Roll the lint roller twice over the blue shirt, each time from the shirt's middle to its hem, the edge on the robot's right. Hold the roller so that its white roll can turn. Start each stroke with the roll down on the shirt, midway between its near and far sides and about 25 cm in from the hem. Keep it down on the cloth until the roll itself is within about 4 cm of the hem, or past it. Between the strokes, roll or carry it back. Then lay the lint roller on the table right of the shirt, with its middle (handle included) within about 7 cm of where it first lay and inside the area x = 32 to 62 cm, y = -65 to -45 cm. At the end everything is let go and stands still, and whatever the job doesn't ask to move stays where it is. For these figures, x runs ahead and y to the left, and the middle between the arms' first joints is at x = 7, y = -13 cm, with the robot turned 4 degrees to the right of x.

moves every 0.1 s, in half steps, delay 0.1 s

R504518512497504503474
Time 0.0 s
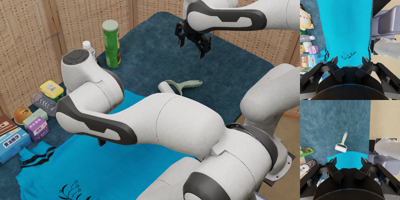C550 R533757527499600500573501432085e620672446 L452759433502600499573498432085e538673352

R512536524495506507474
R521572545490514510478
R531602560486518514488
R538634572483522517500
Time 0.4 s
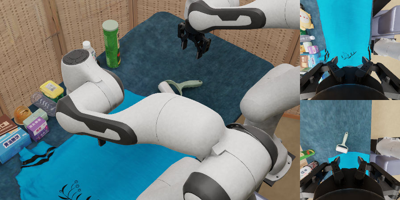C550 R534761531496600499570502429061e619671449 L452759433502600499573498432085e538673352

R539654579481524521500
R535666577479524522500
R529674574479526522500
R519664562480524519500
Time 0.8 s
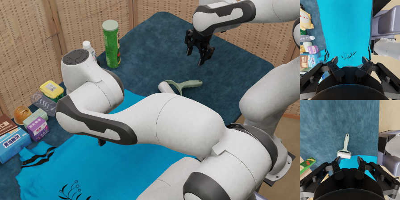C550 R540785544481598491559504419060e609667463 L452759433502600499573498432085e538673352

R509656549481520515500
R495630532486514511500
R486608524491512508500
R483578517494508505500
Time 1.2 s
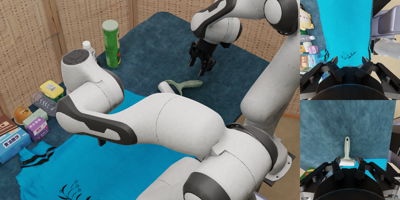C550 R542803548472595485550501413060e597665478 L452759433502600499573498432085e538673352

R484554513497504503500
R490532510
R494516508
R495508507
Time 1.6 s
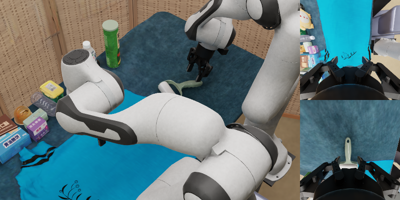C550 R540811549471594484547499412060e588666486 L452759433502600499573498432085e538673352

R497504505
R497504503
R498506501
R498506501
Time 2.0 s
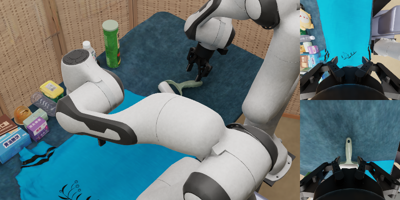C550 R540811550470594484547500412060e587667486 L452759433502600499573498432085e538673352

R498506501
hold
hold
hold
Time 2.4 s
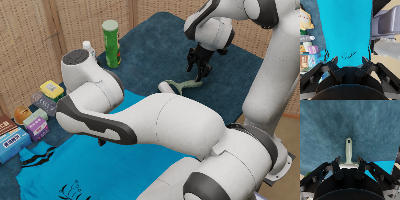C550 R540812550470594484547500412060e586667487 L452759433502600499573498432085e538673352

hold
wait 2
R497508497
R492520494
R487536490
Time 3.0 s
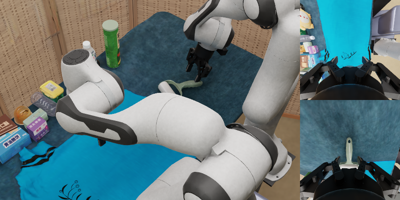C550 R540812550470594484547500412060e585667487 L452759433502600499573498432085e538673352

R483550488
R480556488
R480556491
R485546494
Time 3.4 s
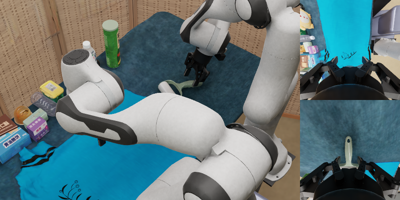C550 R537818548469594484547501412060e580668490 L452759433502600499573498432085e538673352

R487536497
R493524501
R493514501
R494508502
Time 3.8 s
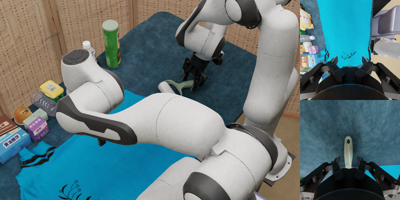C550 R536823547470594484547500412060e574671493 L452759433502600499573498432085e538673352

R494504499
R494502499
R496500498
R496500498500500500460
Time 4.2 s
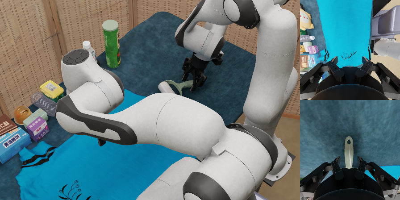C550 R536824548470594484547500412060e573671494 L452759433502600499573498432085e538673352

R496500498500500500460
R499500498498500501460
R500500500498500501460
R503500500498502501463
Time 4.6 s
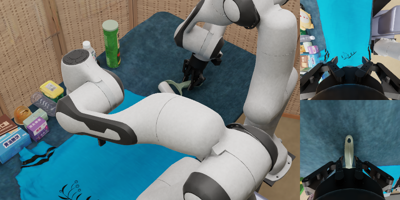C550 R535824547470594484548500412027e573671494 L452759433502600499573498432085e538673352

R504500502498502501473
R503500500499500498475
R503500500499500498475
R502500499499500498475
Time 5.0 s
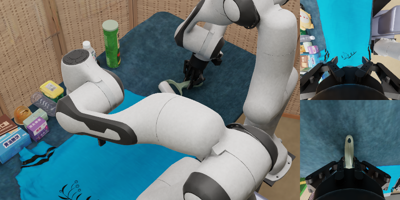C550 R535824548470594484547500412026e573671494 L452759433502600499573498432085e538673352

hold
hold
hold
hold
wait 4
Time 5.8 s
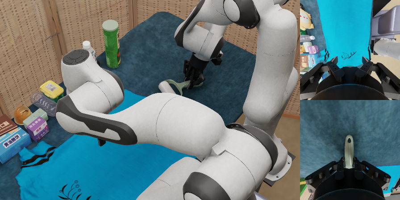C550 R535824548470594484547500412026e573671494 L452759433502600499573498432085e538673352

hold
hold
R498490494
R494478489
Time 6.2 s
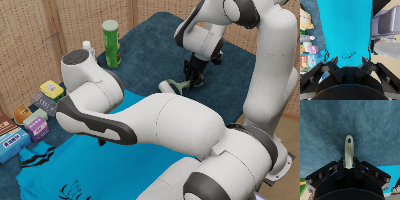C550 R535824548471594484547500412026e573671493 L452759433502600499573498432085e538673352

R481464467500498500490
R467450444503496500490
R441436412509488495490
R420424390517480489490
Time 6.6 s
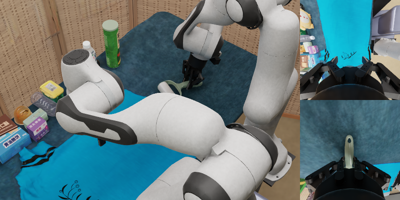C550 R533821543475595482549497413026e576669490 L452759433502600499573498432085e538673352

R404422369525474483490
R395424359527470483490
R394432354530470483490
R397440357529470484490
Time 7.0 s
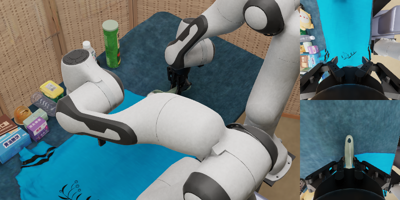C550 R519813526489599488561497421026e582666481 L452759433502600499573498432085e538673352

R398452359527470483490
R397460357525470480490
R404478369519478485490
R408492381512484490490
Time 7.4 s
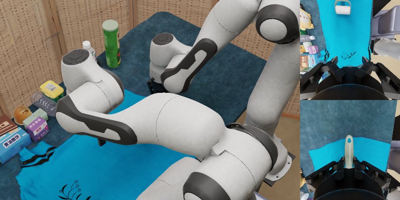C550 R503807502503600503574500433026e582666473 L452759433502600499573498432085e538673352

R428520409506492495490
R444540432
R463548461
R472546479
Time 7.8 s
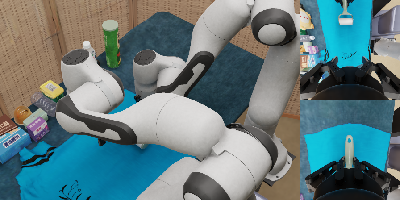C550 R495810489506600506576499435026e576667473 L452759433502600499573498432085e538673352

R476534489
R478522492
R481508495
R483504495
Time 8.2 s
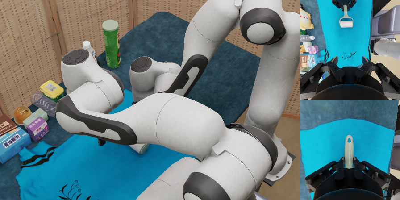C550 R494815489507600506576498435026e570668475 L452759433502600499573498432085e538673352

R485502494
R485502494
R485502494
R485502494
R488500494
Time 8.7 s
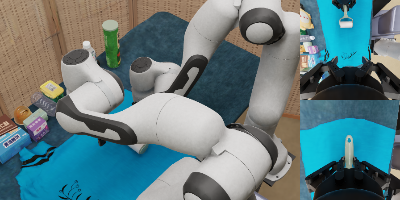C550 R494815488506600506576499435026e570668475 L452759433502600499573498432085e538673352

R492500496
R494498499
hold
hold
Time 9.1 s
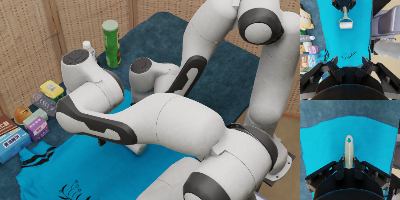C550 R492815488505600506576500435026e569669475 L452759433502600499573498432085e538673352

hold
R504502502
R507506505
R515508516
R526508525
R542508546
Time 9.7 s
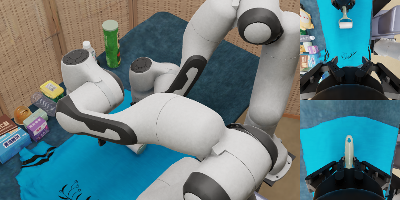C550 R493815489505600506576500435026e569669476 L452759433502600499573498432085e538673352

R555508558
R572506576
R582504585
R589502590
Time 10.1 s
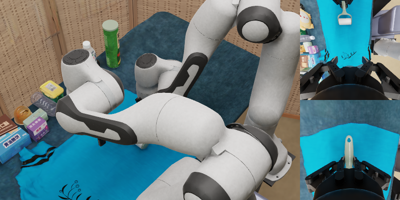C550 R498817497505600505575500434026e570669477 L452759433502600499573498432085e538673352

R593500589
R594498586
R591498583
R590498582
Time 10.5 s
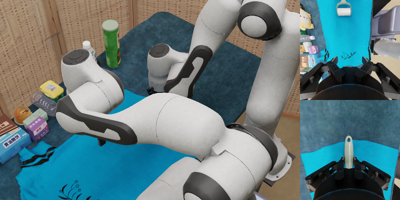C550 R510819512505600505575500434026e574668480 L452759433502600499573498432085e538673352

R588498580
R588498580
R588500580
R587502579
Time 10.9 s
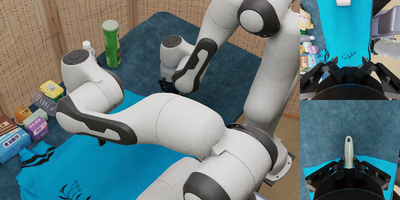C550 R520819524505600506575500434026e577667482 L452759433502600499573498432085e538673352

R587504579
R580506569
R572508563
R556510547498494501490
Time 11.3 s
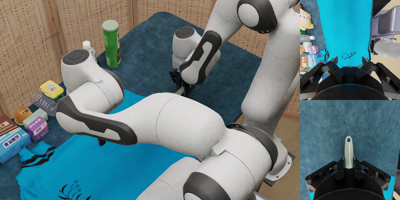C550 R531820536505600506575500434025e579668485 L452759433502600499573498432085e538673352

R545510536497494500490
R525498515
R508482501
R482464471502496499490
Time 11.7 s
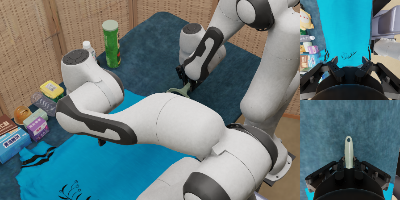C550 R537821542505600506575500434025e580668487 L452759433502600499573498432085e538673352

R463448445503496497490
R433436405510498490490
R412428376516498485490
R398430353520500481490
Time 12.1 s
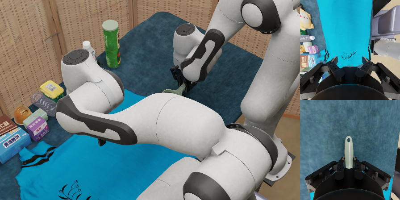C550 R527815532508599509577500436025e582666481 L452759433502600499573498432085e538673352

R391434347525500480490
R389446348528502477490
R387458352528502477490
R393480368524502478490
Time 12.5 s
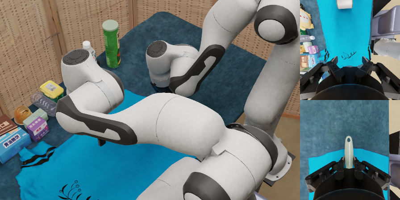C550 R511808510516597520577501436025e581666473 L452759433502600499573498432085e538673352

R398500382518504480490
R419530414509504485490
R437552438504504489490
R465558469501504492490
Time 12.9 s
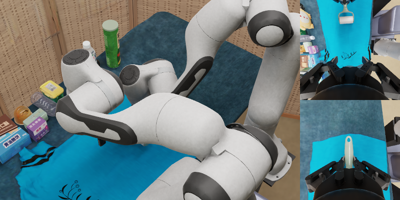C550 R496806491520593529577503437025e572668472 L452759433502600499573498432085e538673352

R484556487501504492490
R495540497501502492490
R497526500
R498512501
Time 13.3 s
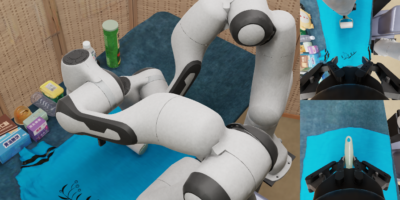C550 R492814488524593529577500436026e562671476 L452759433502600499573498432085e538673352

R501506502
R504504502
R504502502
R504502502
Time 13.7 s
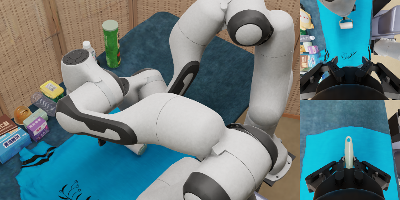C550 R492815488524593529577500436025e561672476 L452759433502600499573498432085e538673352

R504502502
R504502502
R504502502
R503502500
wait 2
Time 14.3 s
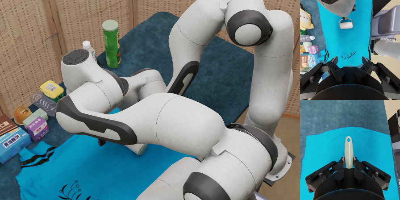C550 R492815488525592529577500436025e560672477 L452759433502600499573498432085e538673352

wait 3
R505502503
R507502505
R517504517
R526504528
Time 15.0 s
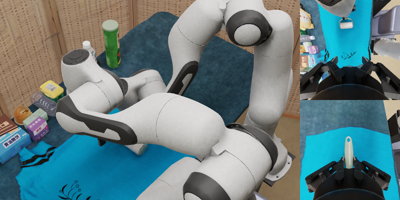C550 R492815488525592529576500436025e560672477 L452759433502600499573498432085e538673352

R542504546
R555504561
R566502575
R574500584497496505490
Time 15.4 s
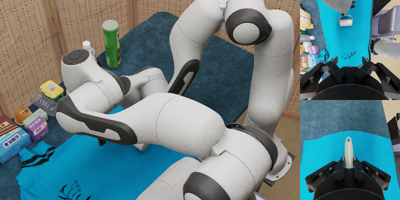C550 R498817495528591530575499434026e561672478 L452759433502600499573498432085e538673352

R579496588497496505490
R581494586498496507490
R581492584498494507490
R579492581498494507490
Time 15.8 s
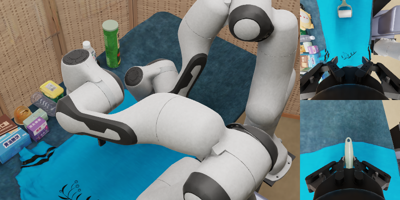C550 R508819508528591530575499433026e565671480 L452759433502600499573498432085e538673352

R579490581496494508490
R577490579496494508490
R576492580498494507490
R574492579498494507490
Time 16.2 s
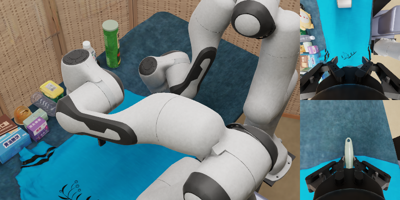C550 R520820522528591530575499434025e570669483 L452759433502600499573498432085e538673352

R573496577498494507490
R572498576495494507490
R566498568495494507490
R561498562495496507490
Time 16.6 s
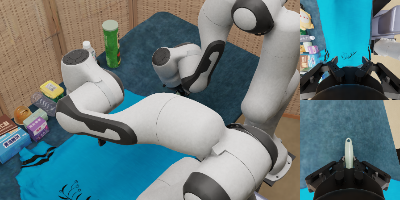C550 R530821534528591530575499434025e573669486 L452759433502600499573498432085e538673352

R547498545498494507490
R532498530498494507490
R516498513496494508490
R503496503496496508490
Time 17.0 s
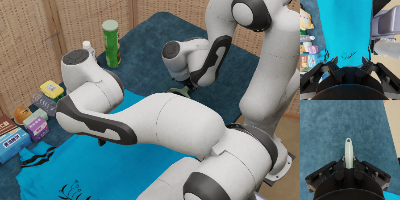C550 R538821542528591530575499434025e575669488 L452759433502600499573498432085e538673352

R497496497495494507490
R495494497497494505490
R495494497497494505490
R495494497498496507490
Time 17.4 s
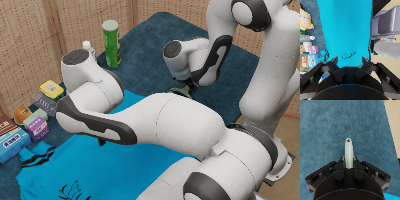C550 R538821543527591530576499434025e576669489 L452759433502600499573498432085e538673352

R497494497497496505490
R500494497
R503492497
R503492497
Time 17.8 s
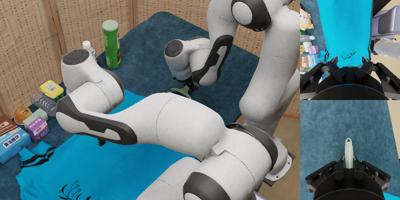C550 R538822542525592529577499436025e576669489 L452759433502600499573498432085e538673352

R502492499
R500494497
hold
hold
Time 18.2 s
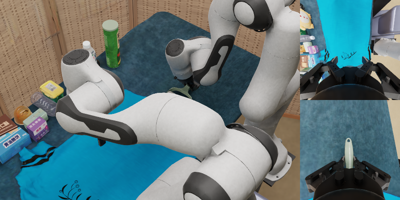C550 R538820542524592529577500436025e577668488 L452759433502600499573498432085e538673352

hold
hold
R499492506
R502482512498502501490
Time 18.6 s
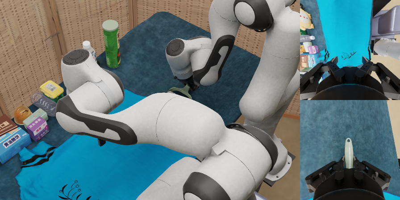C550 R538820542524593529577500436025e578668487 L452759433502600499573498432085e538673352

R503480536492500506490
R507480559487500513490
R507502572483500517490
R507522575483500517490
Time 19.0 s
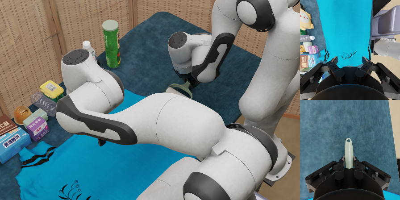C550 R539818546521595524576500435025e579668488 L452759433502600499573498432085e538673352

R501538556486500511490
R496552537489498506490
R490550519494498502490
R488544510
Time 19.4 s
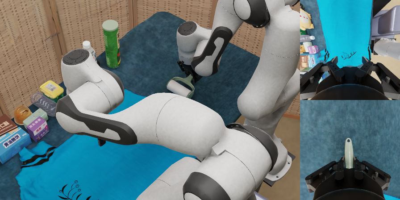C550 R541821554514597518576501435025e579669492 L452759433502600499573498432085e538673352

R489532509
R490522510
R492516512
R492514512
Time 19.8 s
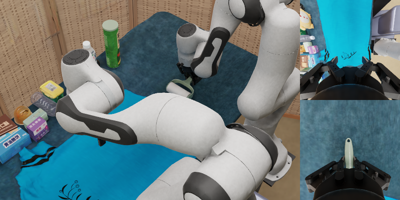C550 R540823554514598516576500435025e576671496 L452759433502600499573498432085e538673352

R494512508
R495510504
R497506503
hold
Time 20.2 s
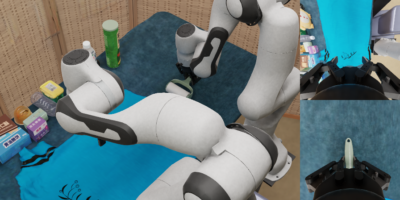C550 R539825555514598517577500436025e575672497 L452759433502600499573498432085e538673352

hold
hold
hold
hold
